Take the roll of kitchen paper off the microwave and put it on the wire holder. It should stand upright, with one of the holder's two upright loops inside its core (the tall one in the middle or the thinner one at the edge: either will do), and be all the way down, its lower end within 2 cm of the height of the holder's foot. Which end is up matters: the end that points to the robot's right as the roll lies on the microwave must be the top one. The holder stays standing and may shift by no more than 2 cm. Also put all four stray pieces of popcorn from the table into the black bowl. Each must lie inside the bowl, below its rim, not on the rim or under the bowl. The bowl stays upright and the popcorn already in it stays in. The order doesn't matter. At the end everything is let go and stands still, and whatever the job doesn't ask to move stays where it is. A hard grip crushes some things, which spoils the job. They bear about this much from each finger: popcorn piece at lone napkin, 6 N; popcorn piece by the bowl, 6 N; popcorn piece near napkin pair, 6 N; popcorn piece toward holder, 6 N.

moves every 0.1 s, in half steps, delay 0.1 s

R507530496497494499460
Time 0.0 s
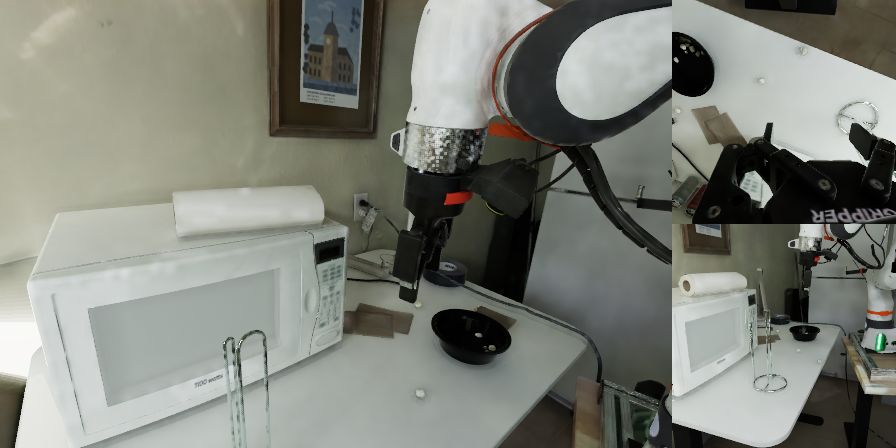C517 R532555355502599514445513418089e642459310

R515558490497488499460
R528604485493470500460
R538638478490456499467
R547662473485444498476
R550672471482436497486
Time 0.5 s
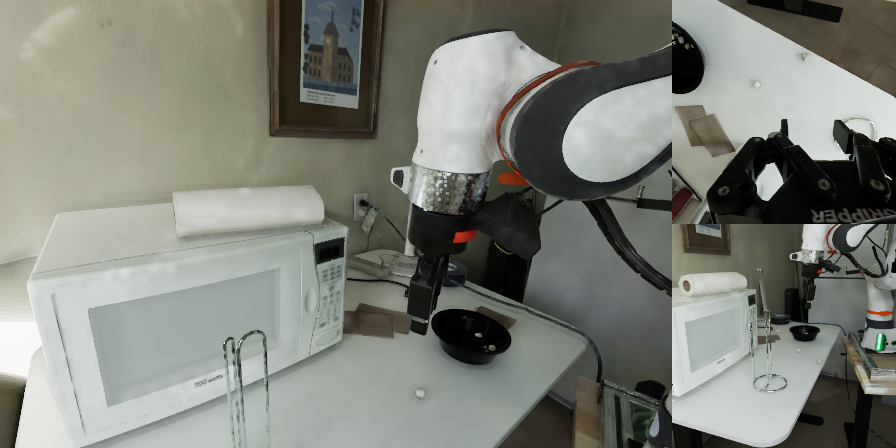C517 R535569353501599512457511410053e639458312

R549672469480438498495
R546668471482440497500
R539648473485454498500
R533632477487464499500
R523604481493478500500
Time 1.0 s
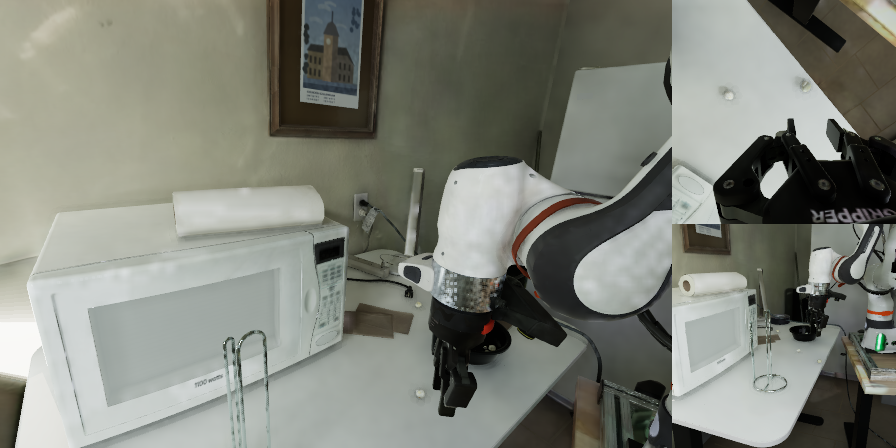C517 R544600348500600503492503400043e627455322

R516582485496488500500
R509550492497494499500
R502526496
R498510501
R495500503
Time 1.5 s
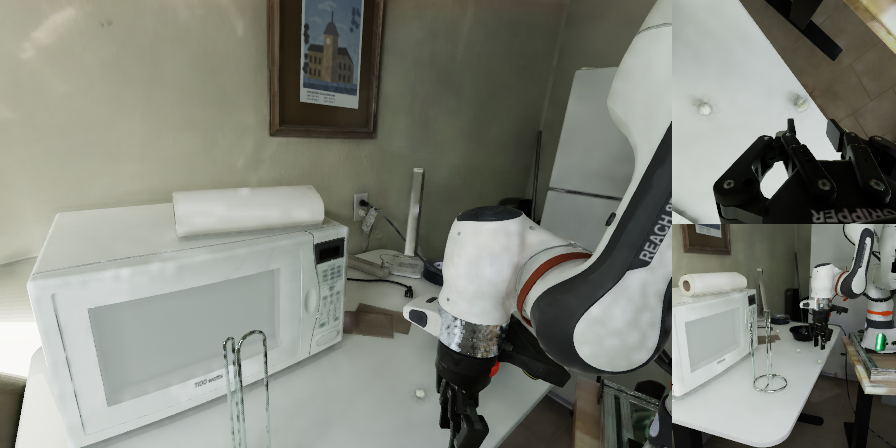C517 R548613345501600500497500400043e613455329

R494496506
R494496506
R496496505
R496496505
R498498504
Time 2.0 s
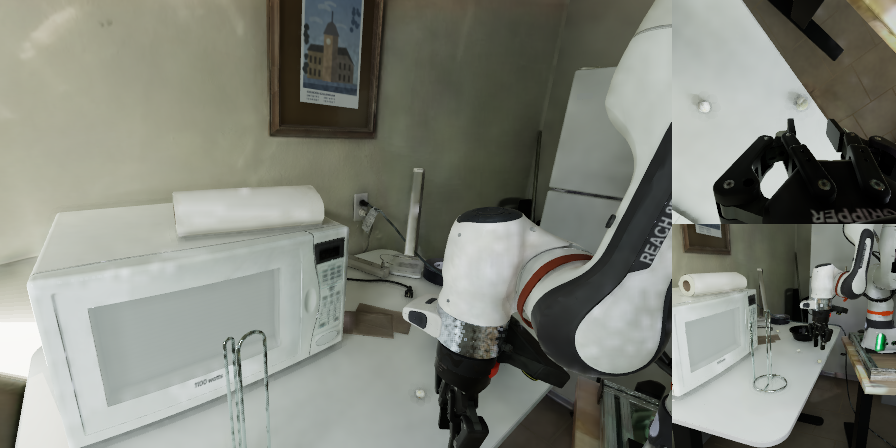C517 R547613345501600500499500400043e612455329

R499498506
R500498504
R500498504
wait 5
R508528497500506500495
R513556499500512500495
R518584495498516501500
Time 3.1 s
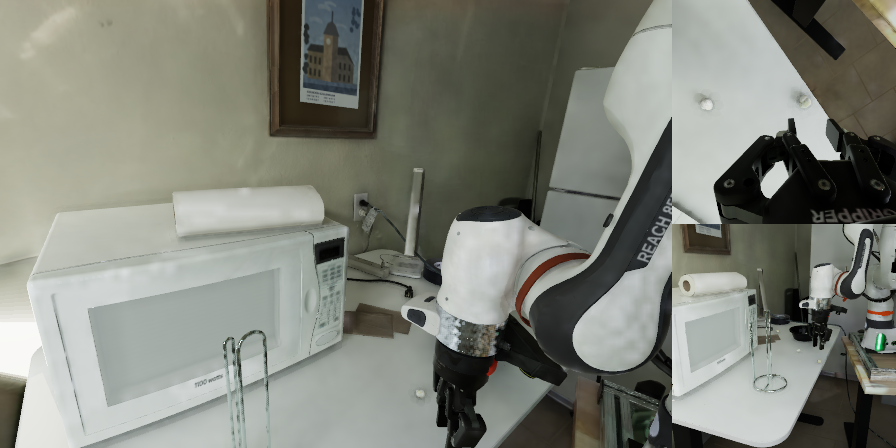C517 R547613346500600501499501400040e610455331

R522606486497518499500
R518602479493516497500
R510590479493514497500e370552549
R499566484495510496500
R493542485498506497500
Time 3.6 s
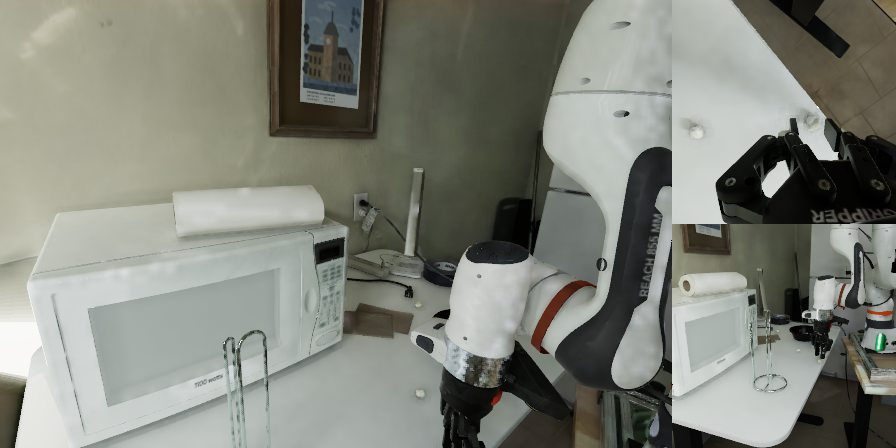C517 R551626347499600501493501400038e596460341

R490526488
R492514488
R494510487
R497508488
R498508489
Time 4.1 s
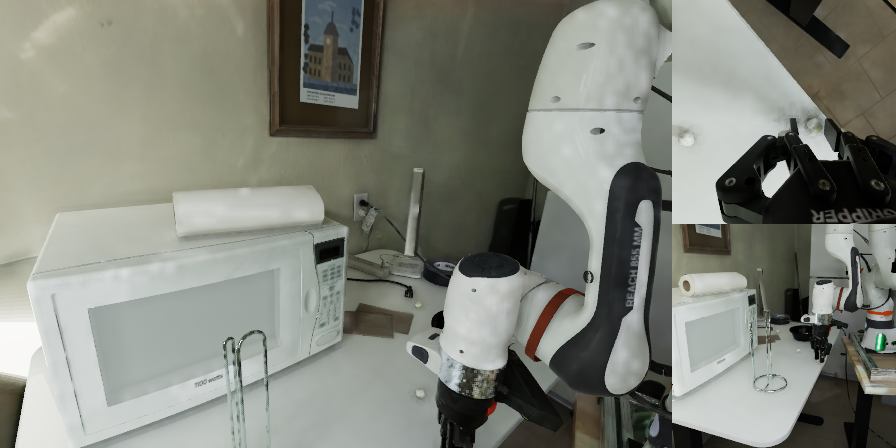C517 R550629346500600501492501400038e589463342

R498508494
R499506498
hold
hold
hold
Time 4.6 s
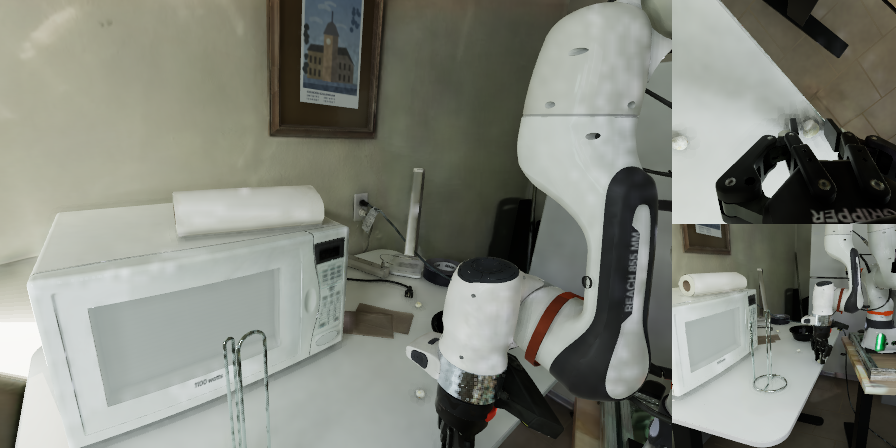C517 R550630345501600500490500400038e588463342

hold
hold
R502498499500500500479
R502498499500498500479
R502498499500500500482
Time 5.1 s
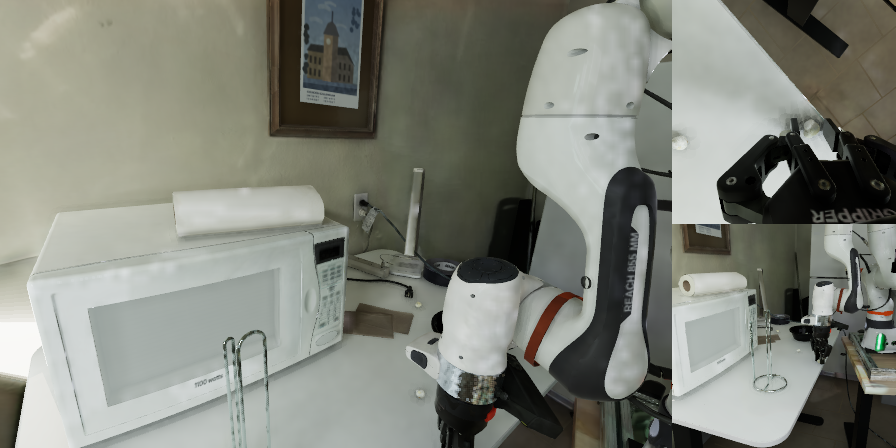C517 R550630345501600500491500400031e587464342

R503498501500500500491
hold
hold
R503470501
R504440502
R518400531
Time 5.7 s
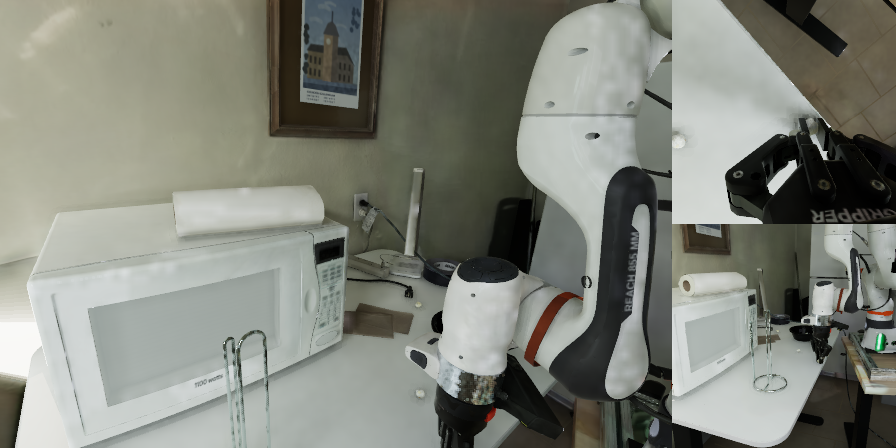C517 R549630344500600499490499400018e589463341

R538366564e705434375
R546382561e684444379
R548404545e653460394
R539432525504494502500
R533464510
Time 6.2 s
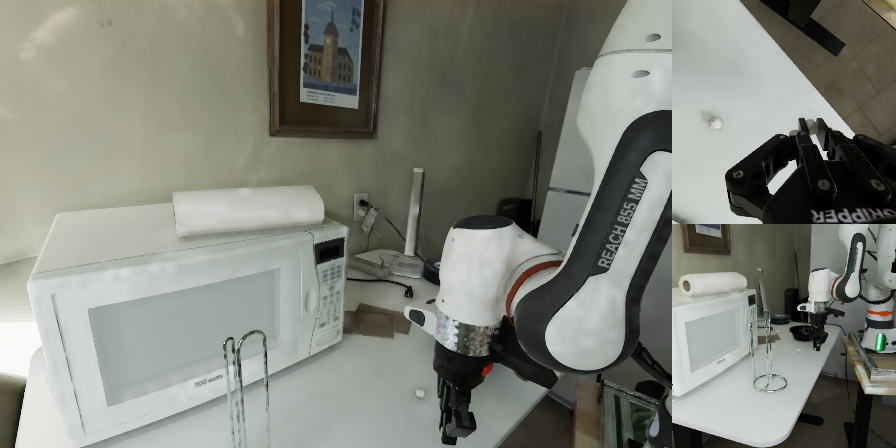C517 R549616351500600499489499401018e607456333

R527484502
R522494500
R514496500
R508494502
R504494502
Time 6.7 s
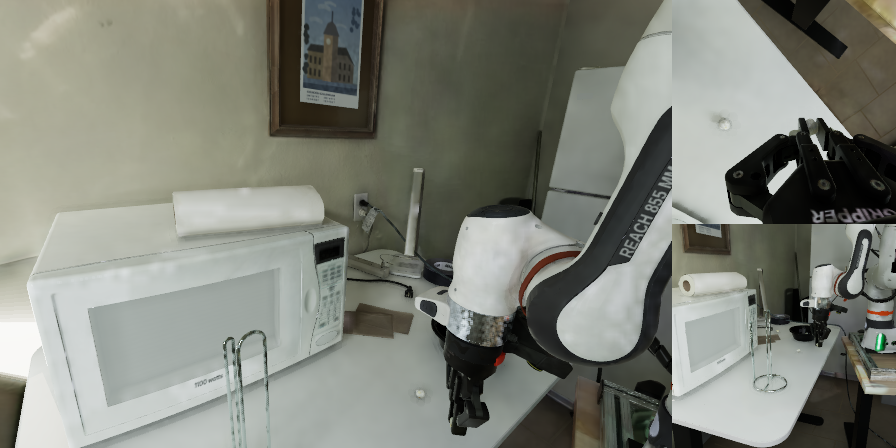C517 R553613352500600500490500400018e614455328

R501496502
hold
hold
hold
hold
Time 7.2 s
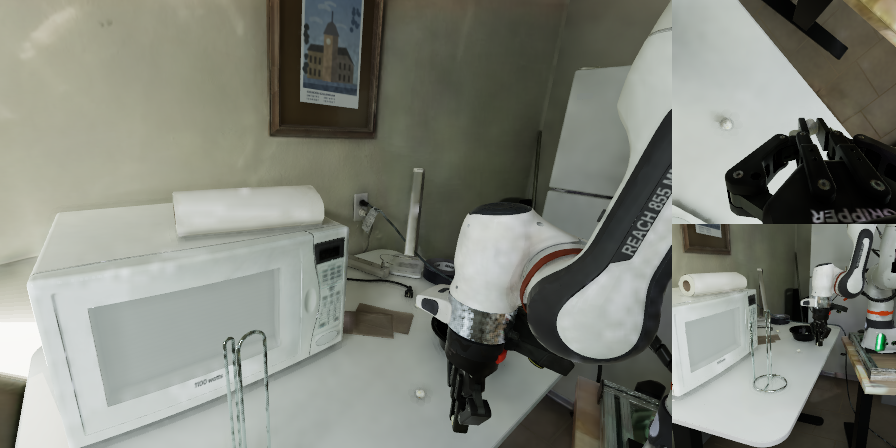C517 R553612352500600500491500400018e615455327

hold
R520500539
R539500580
R564498630
R580498663
R589498678
R590498682
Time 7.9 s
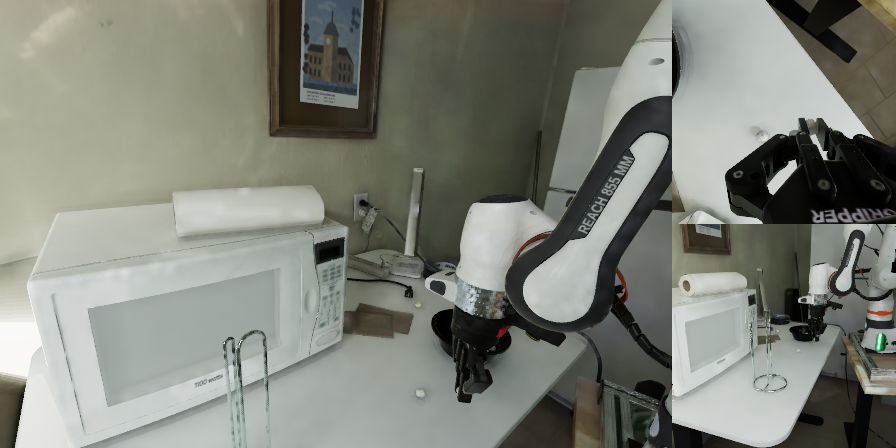C517 R562612370500600500490500401018e616455330

R584498684
R580502686
R580512686
R583522687497498495500
R572552663496498493500
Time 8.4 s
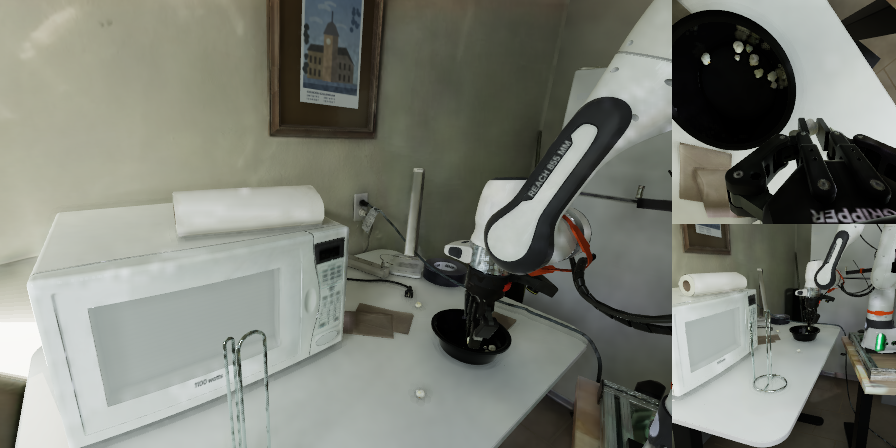C517 R579609402497600501489501401018e618455339

R560580639496498493500
R539596596496498493500
R523602566497498495500
R512582545
R504558533
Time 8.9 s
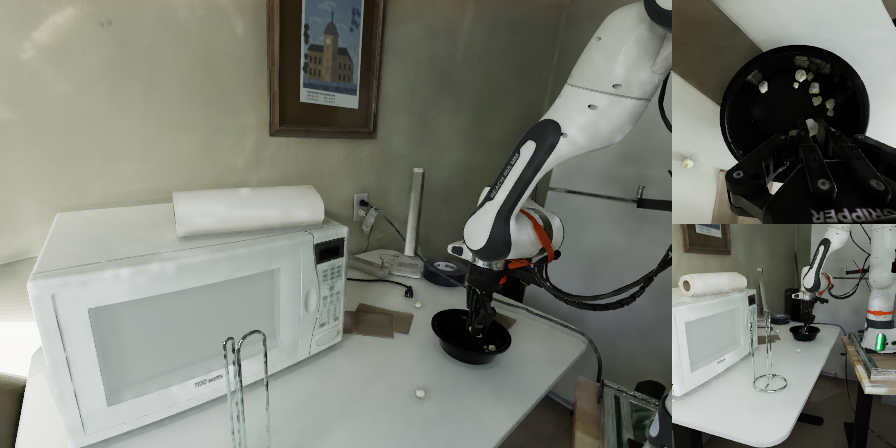C517 R588618421499600499490499401018e611460356

R500536526
R500522522
R501516521
R502516518
R504516514
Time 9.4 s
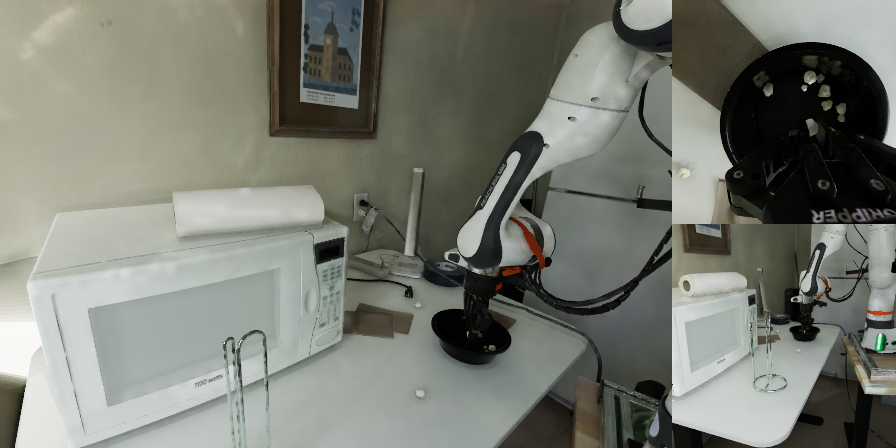C517 R588621423500600499490499400018e608463362

R504514510
R502510506
R499506503
hold
hold
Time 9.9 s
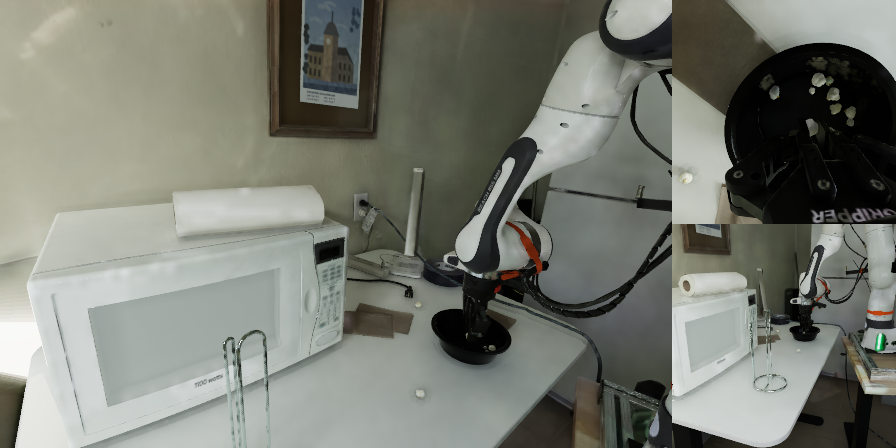C517 R589624424500600499490499400018e607464364

R499496498
R499496498
R501496497
R501496497
R501496497
R501496497
R501496497
R501496497500500500526
R501496497500498500526
R496462493500500500524
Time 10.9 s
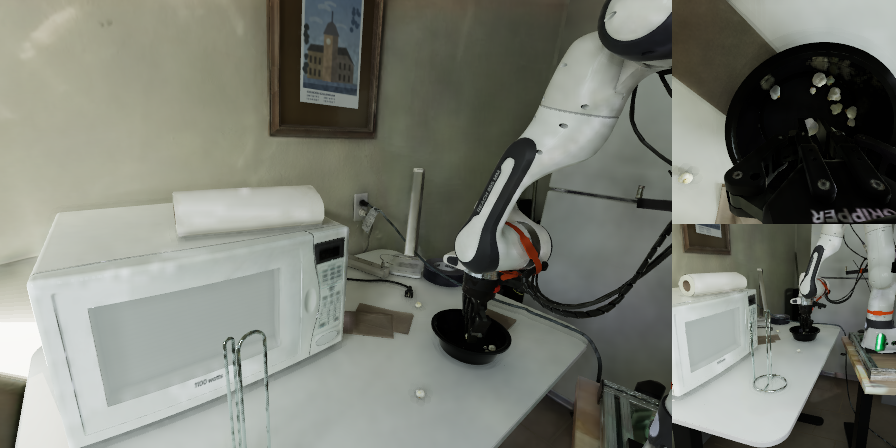C517 R589624425500600500490500400024e607464364

R491428489500500500515
R456410452500498500506
R424404413
R391430373499490498500
R373458348498484497500
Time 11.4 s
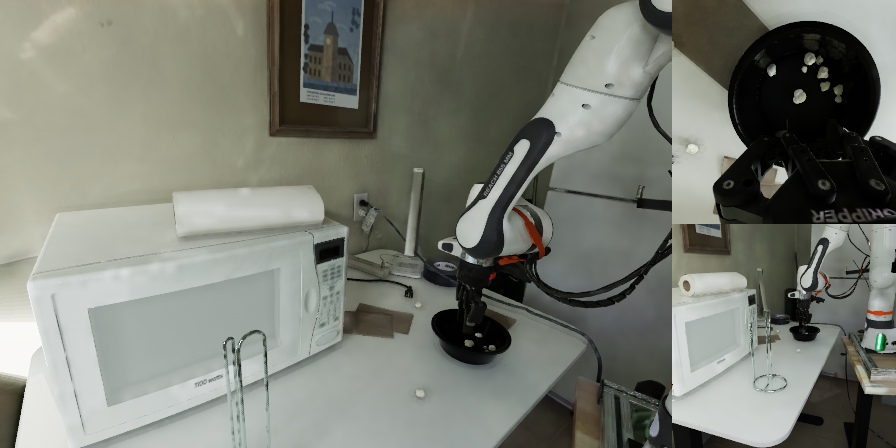C517 R581613421499600501492501400044e610460355

R370480343498480497500
R373494348497478495500
R390506371500484496500
R404512390500488496500
R434524421500494496500
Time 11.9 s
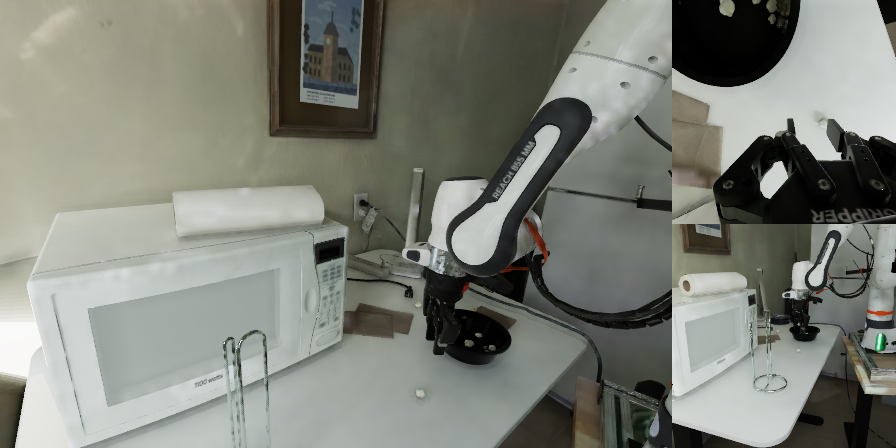C517 R554610394498600500506500400044e609457343

R453536445
R476536473
R486532490
R492522498
R491516501
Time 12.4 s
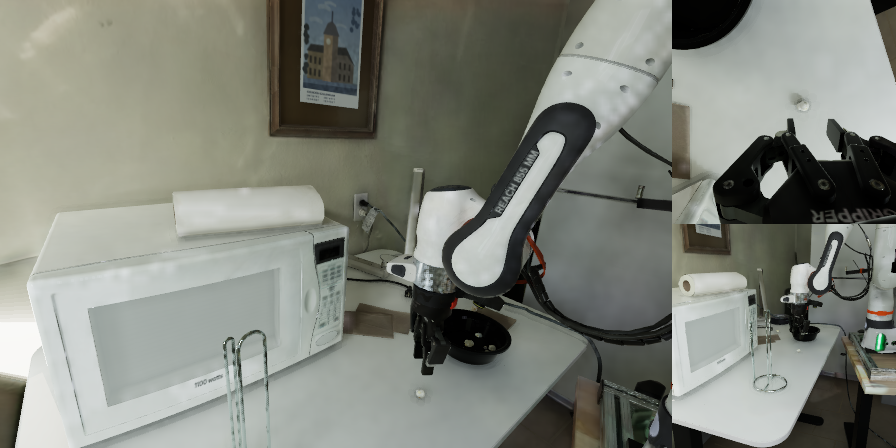C517 R547613385499600499509499400044e605457343

R490510504
R490510504
R492510503
R494508502
R498506501
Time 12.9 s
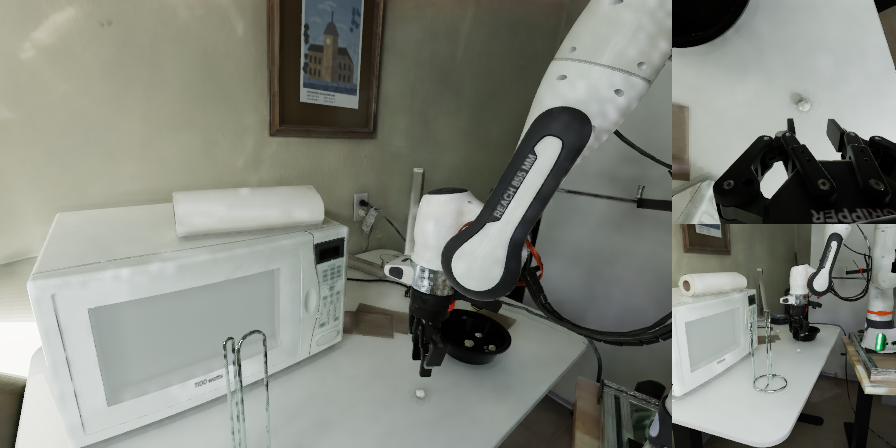C517 R546614385500600500508500400044e604458344

hold
hold
hold
hold
hold
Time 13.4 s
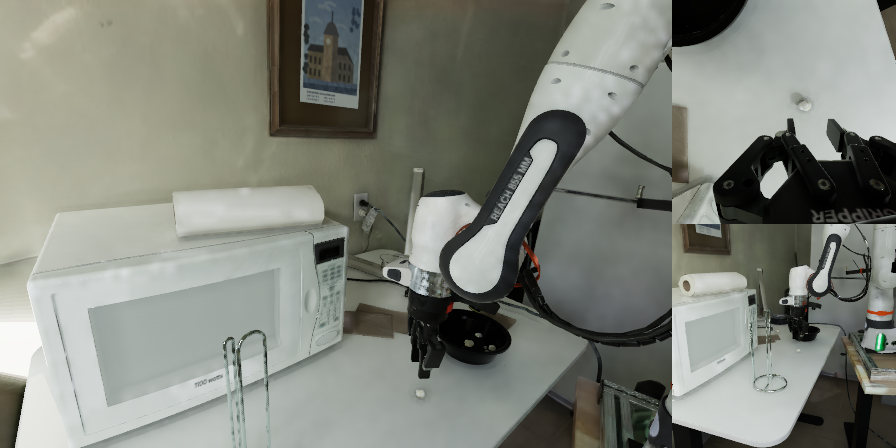C517 R546615385500600500508500400044e603459345

hold
R503522498500500500495
R508548497500500500495
R511574495
R514590491
R512584490
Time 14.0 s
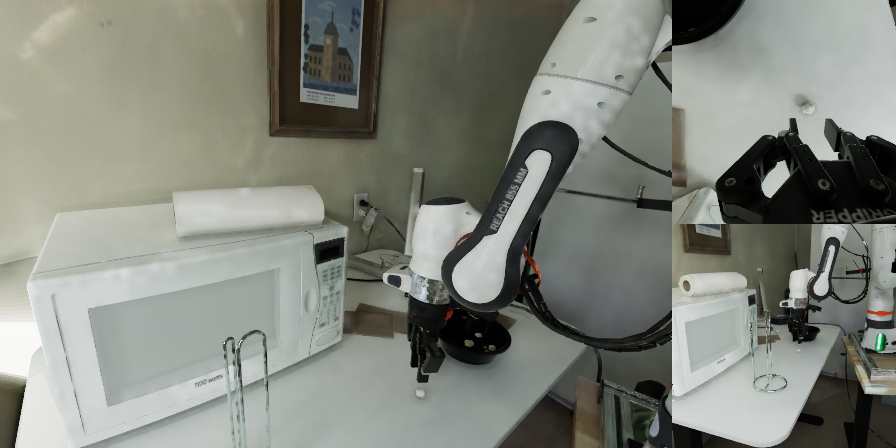C517 R547619386500600501508501400039e599460348

R507572493
R501546497
R496524500
R495510503
R497502502
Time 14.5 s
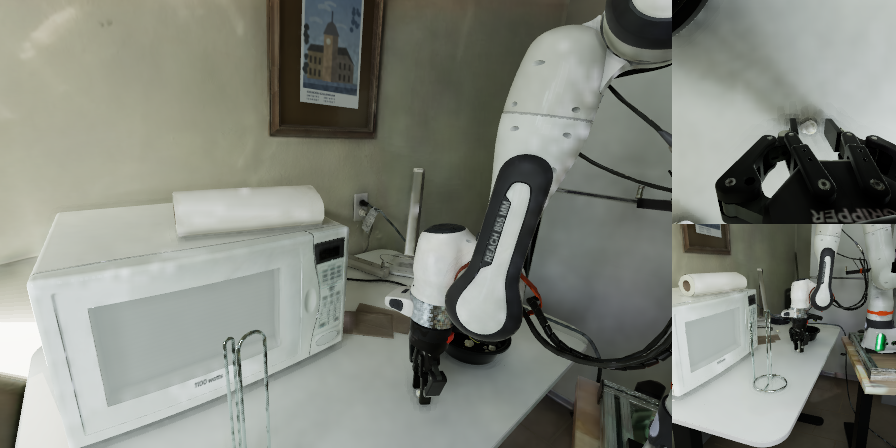C517 R548630384500600500508500400039e591466356

hold
hold
hold
R500502500500500500481
R500502500500500500481
